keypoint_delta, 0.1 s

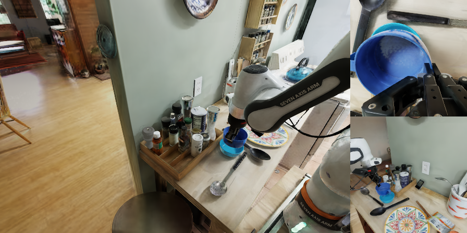R 243 516 564, 1 99 16, -61 13 -78, 4. Camera 644, 0 57 82, 100 0 0

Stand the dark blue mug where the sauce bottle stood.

R535495521490501499498500505
